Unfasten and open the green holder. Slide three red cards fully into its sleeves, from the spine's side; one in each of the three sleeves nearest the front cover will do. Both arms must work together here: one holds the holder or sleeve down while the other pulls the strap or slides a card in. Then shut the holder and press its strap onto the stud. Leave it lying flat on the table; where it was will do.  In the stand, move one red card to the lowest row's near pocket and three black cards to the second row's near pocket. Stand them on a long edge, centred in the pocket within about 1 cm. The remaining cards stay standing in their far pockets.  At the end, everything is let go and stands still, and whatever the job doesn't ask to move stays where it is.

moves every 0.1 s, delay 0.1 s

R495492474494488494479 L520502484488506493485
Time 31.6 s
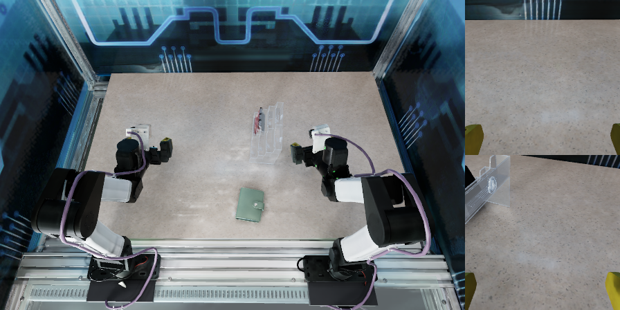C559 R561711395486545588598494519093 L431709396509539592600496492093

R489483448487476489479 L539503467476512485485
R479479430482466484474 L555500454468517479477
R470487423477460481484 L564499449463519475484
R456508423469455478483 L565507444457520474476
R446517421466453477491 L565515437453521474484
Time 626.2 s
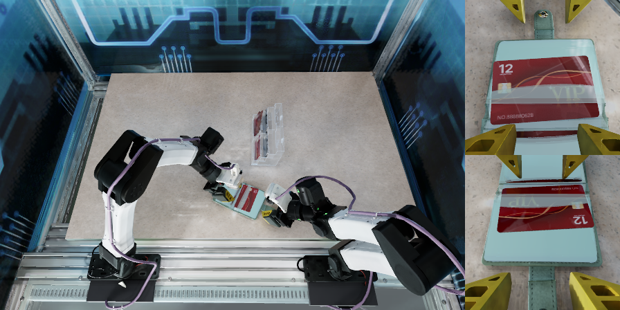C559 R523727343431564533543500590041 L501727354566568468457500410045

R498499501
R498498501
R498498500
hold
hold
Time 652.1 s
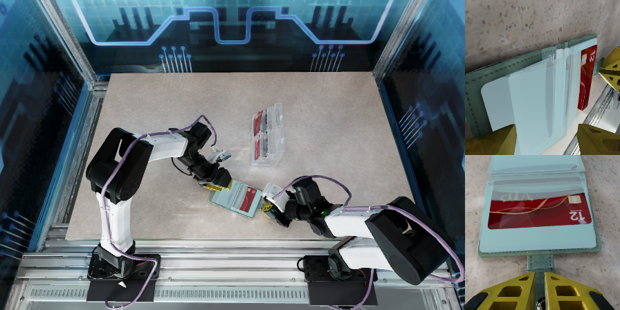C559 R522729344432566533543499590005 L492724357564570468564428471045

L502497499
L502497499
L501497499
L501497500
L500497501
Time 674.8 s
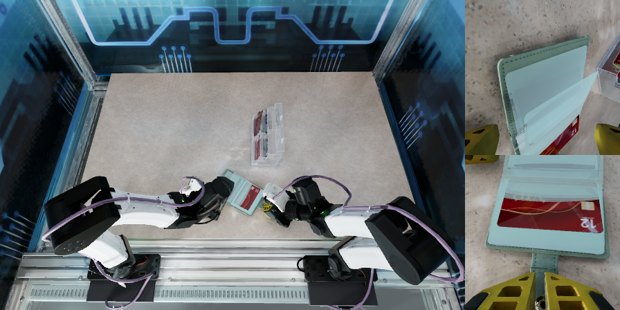C559 R522729344432566533543499590005 L492722352539572557541431559070

L502490500502503499500
L501492500
L500496500
hold
hold
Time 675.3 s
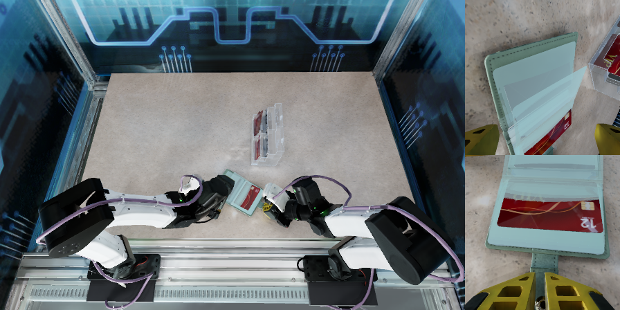C559 R522729344432566533543499590005 L492720352542571557542429557070

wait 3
L501500502
L502499504
L503499505
L504500505
L504502504
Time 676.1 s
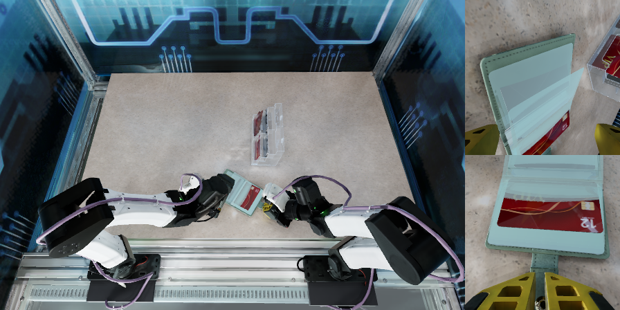C559 R522729344432566533543499590005 L493719353542570557542429557070

L504504504
L504504504
L504505504
L503506504
L502507503498500503500
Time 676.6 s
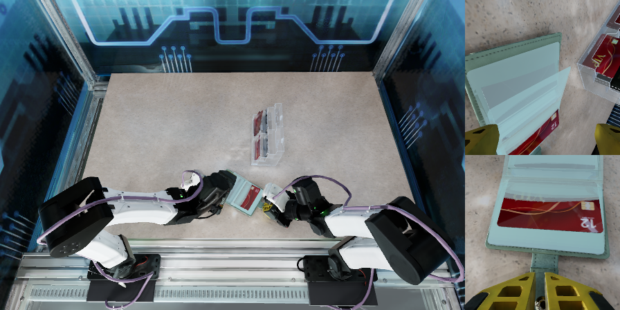C559 R522729344432566533543499590005 L494717355543569558540428556070

L502506502498500503500
L502506500498500503500
L502505499498500503500
L502504499498500503500
L501505499
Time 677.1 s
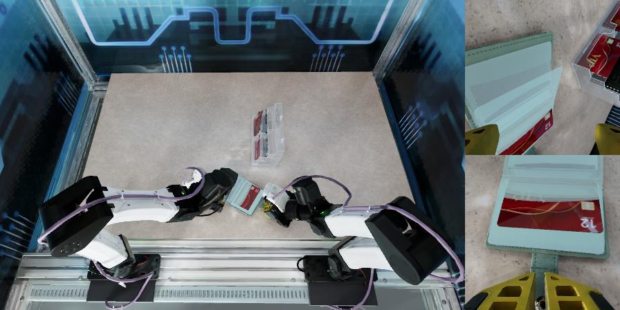C559 R522729344432566533543499590005 L495715356543569558540428556070

L501506499
L500507498
L500507498
L501506499
L501506499
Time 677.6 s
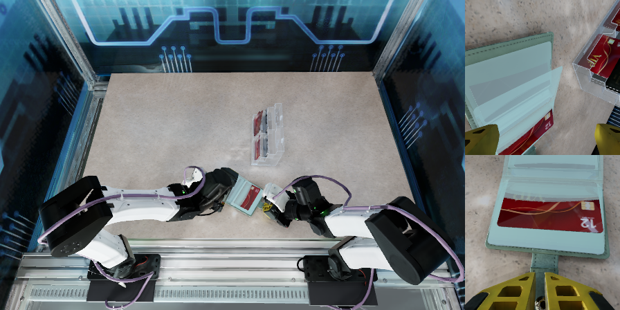C559 R522729344432566533543499590005 L495715356542570558541429557070

L501506499
L501506499
L501504499
hold
hold
hold
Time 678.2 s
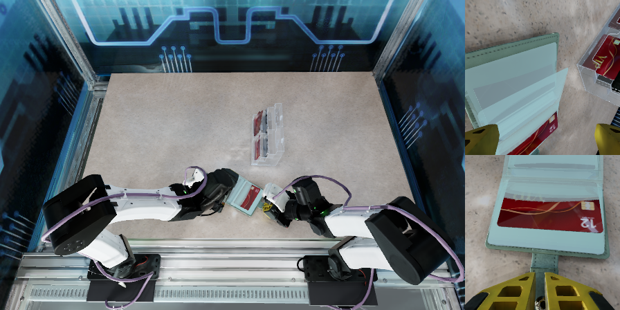C559 R522729344432566533543499590005 L495717356541571557542430557070

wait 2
L495500497
L490501494
L487503493
L484505491
L485507493
L488507496
L493505499502500497500
L496503500502500497500
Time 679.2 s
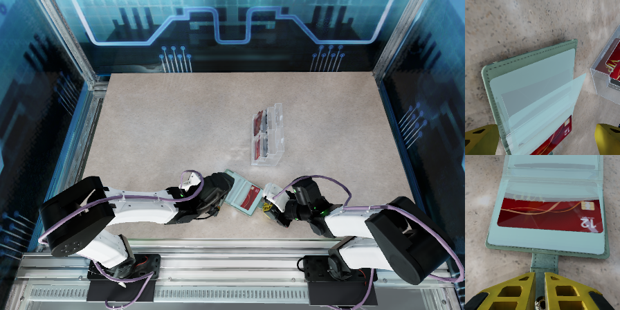C559 R522729344432566533543499590005 L492720354539573556544432558070

L498502502502500497500
L498503503
L498504504
L498506504
L499505504
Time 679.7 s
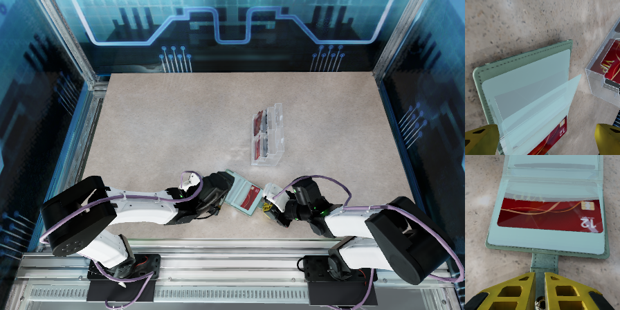C559 R522729344432566533543499590005 L492720355541571557542430558070

L501502505
L502500506
L504498507
L505496506502502498500
L505495505502502498500
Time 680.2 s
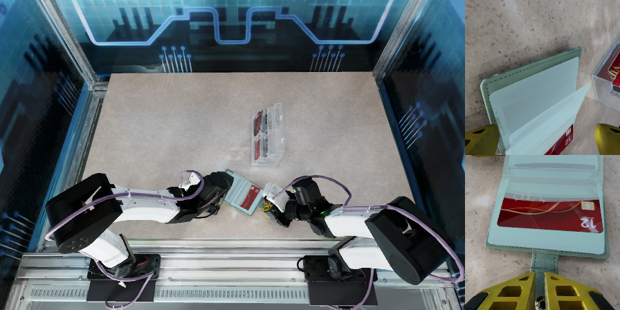C559 R522729344432566533543499590005 L491722356539573557542431559070

L504495504502502498500
L504495503502502498500
L504496503502502499500
L504496503502502499500
L503496503
L502497502
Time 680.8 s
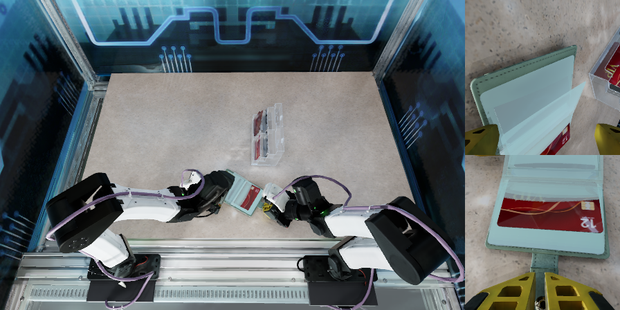C559 R522729344432566533543499590005 L492721357540572557542430558070

L501498501
hold
hold
L502499501
L504498502
L505498503
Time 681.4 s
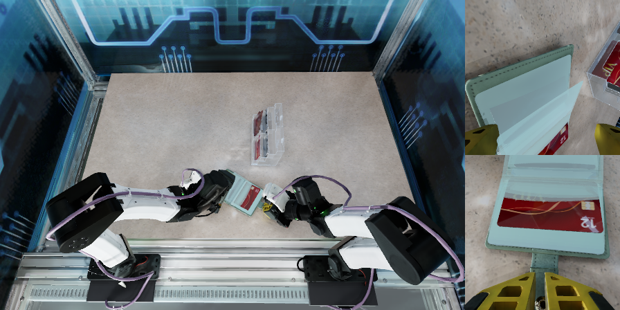C559 R522729344432566533543499590005 L493721357541571557543430557070

L506498503
L505498502
L505496501
L505493500
L505492499
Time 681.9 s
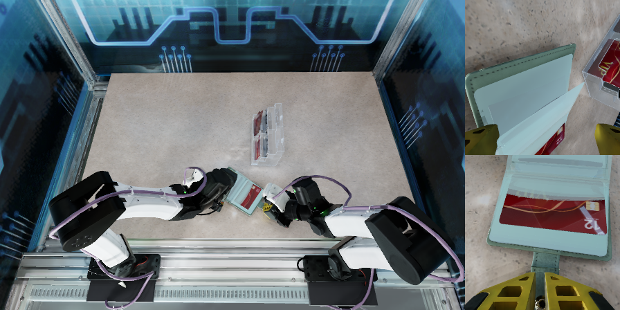C559 R522729344432566533543499590005 L494720358541571557542429557071

L506491497
L506490496
L507488496
L508486495
L507487496
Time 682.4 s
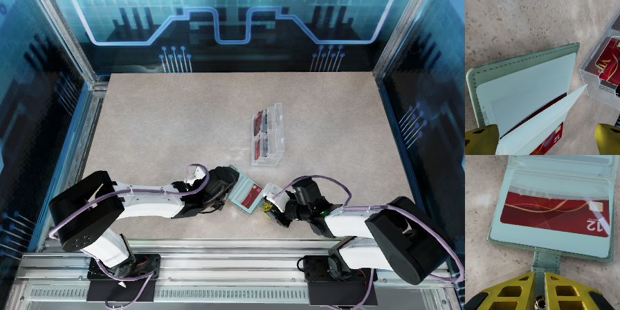C559 R522729344432566533543499590005 L496718358540572556544431557071

L505489497501498498500
L504490498501498497500
L504490498501498497500
L503490498501498497500
L503490499501498497500
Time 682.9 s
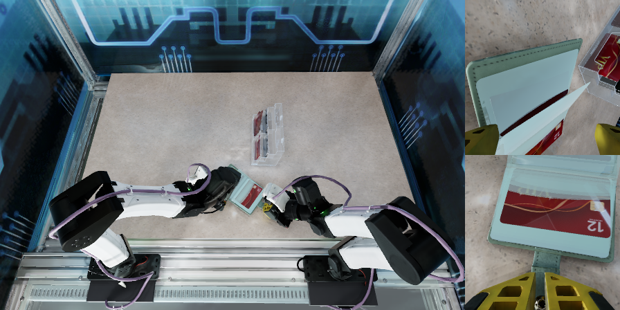C559 R522729344432566533543499590005 L497718358540573556545431557071

L502491499501498497500
L501491500501498497500
L501493501
L501495501
L501498501
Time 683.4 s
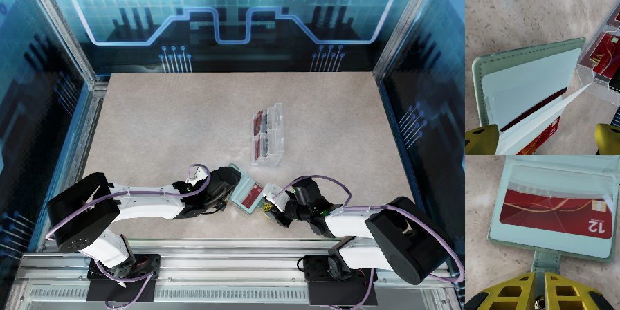C559 R522729344432566533543499590005 L497716357541572557543430557071

L501498501
L501498501
L500499501
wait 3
L499501501
L498502502
L497504502
L496505502
L495506501
L494508502
L493509502
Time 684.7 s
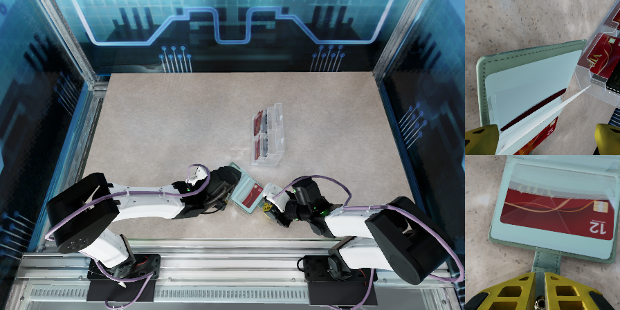C559 R522729344432566533543499590005 L497715358541571557542429557071

L491512501
L489516498499501503500
L487518497498502504500
L487519498498502504500
L486520498498502504500
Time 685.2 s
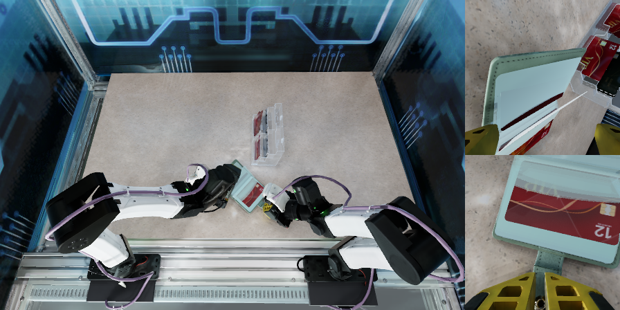C559 R522729344433566533543499590005 L497714360543568560538427556071

L486520497497503504500
L486520496497503505500
L487520495497503505500
L487520494497503505500
L486520494497503505500
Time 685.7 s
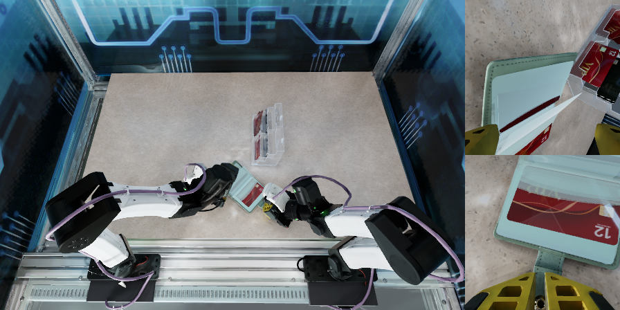C559 R522729344432566533543499590005 L496715361542568560538426556071

L486520495497503505500
L487519494497503505500
L489518493497503504500
L490517493497503504500
L490517493496503504500
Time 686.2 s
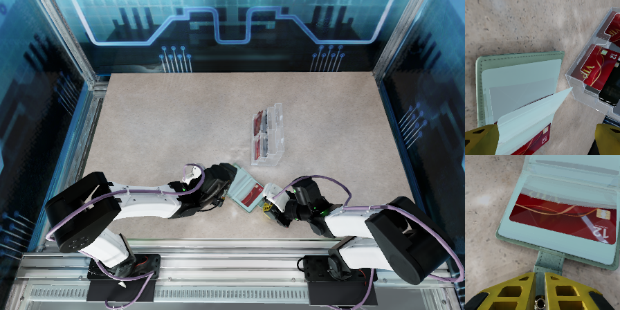C559 R522729344432566533543499590005 L495716361542567561537426556071

L488519492496503505500
L489517492496503505500
L493512494497502504500
L498506497498502502500
L498504498
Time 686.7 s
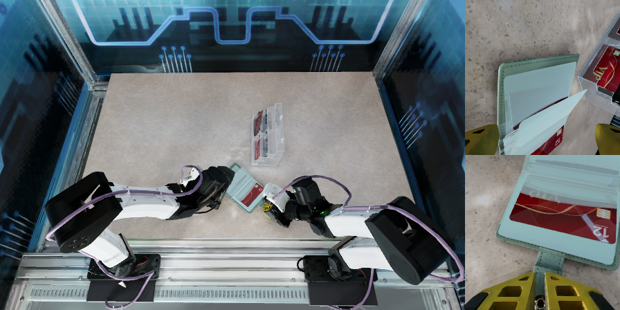C559 R522729344432566533543499590005 L493719360542570558541428557071

L498504499
L498504499
L498504499
L498503499
L498504499
L498503499
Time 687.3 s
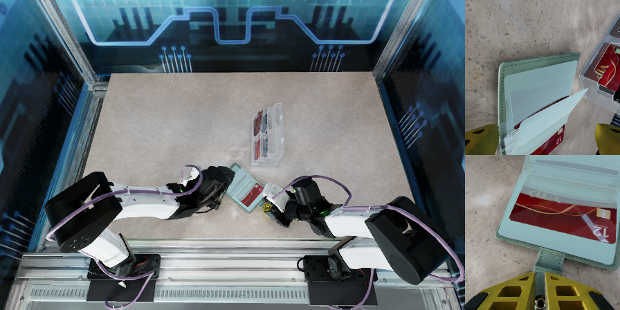C559 R522729344432566533543499590005 L493719360543570557541429557071

L498503499
L499502500
L499502500
hold
L494497501500507499493
L489493502500514498493
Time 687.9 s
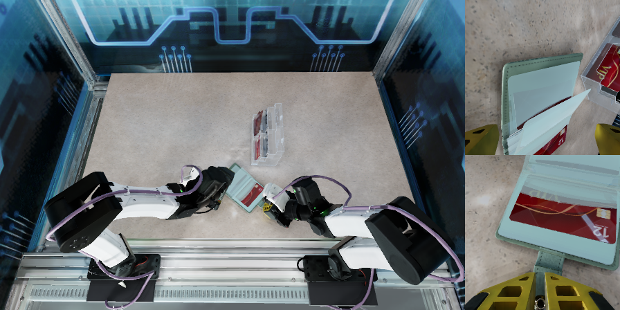C559 R522729344432566533543499590005 L492720359542571556542430557069

L489489502501522496490
L498482501503529492494
L507482500504536491491
L511484500504541490494
L515484500505544489492
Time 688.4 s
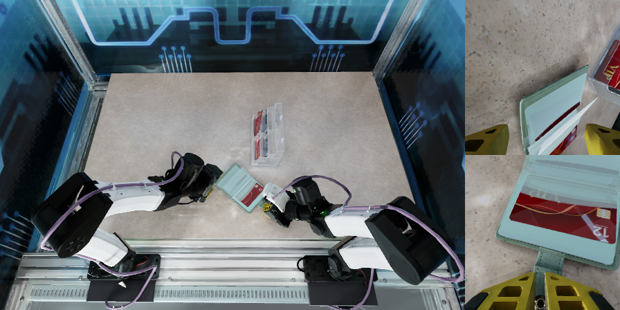C559 R522729344432566533543499590005 L484720363554572543552431550054

L518485500505545489494
L520484501505546488491
L519484501505546488494
L517486499504546488492
L515489496502545488494
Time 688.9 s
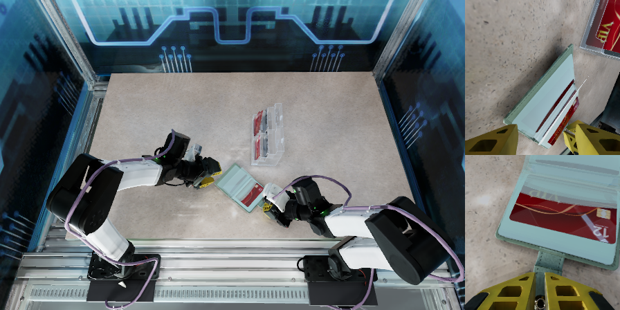C559 R522729344432566533543499590005 L486719367574566514562425522041

L514492492501544488493
L512494490500543489500
L512495488499543489494
L511496487498542489495
L510496486496541489493
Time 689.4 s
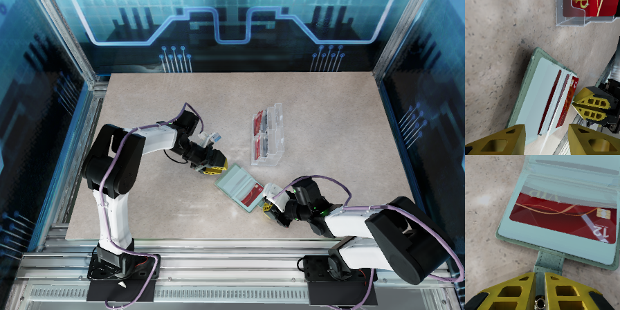C559 R522729344432566533543499590005 L491719372577560477558420486030

L508496483494540490495
L505493479492529492500
L500489476491517494500
L499486473490509497500
L502487481492504497500
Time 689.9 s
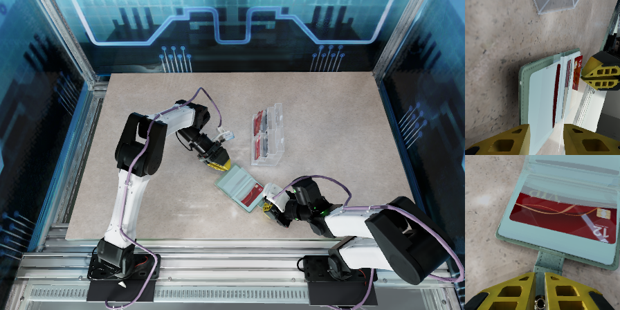C559 R522729344432566533543499590005 L493722374568556452544417466025

L505489487493502497500
L506490490494501497500
L505491492494501498500
L504494496496500499500
L502497498497499500500
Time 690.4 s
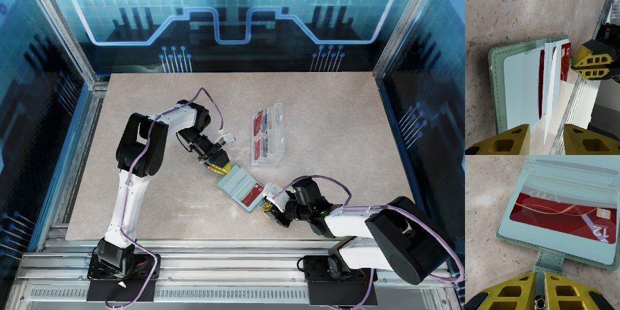C559 R522729344432566533543499590005 L493719369566552446541415467025

L500502499
L499503499
L499504499
L499503499
L499502500
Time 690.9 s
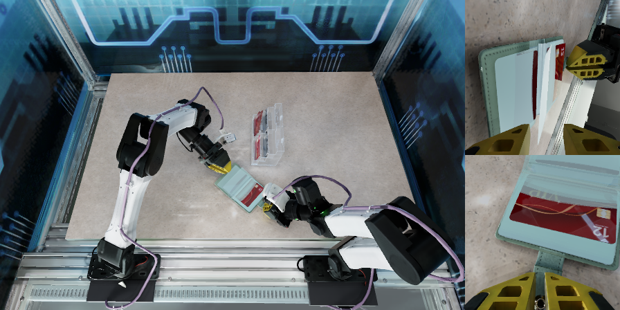C559 R522729344432566533543499590005 L494718369567550446540414469025

L499502500
L499502500
L499502500
L499502500
L499502500
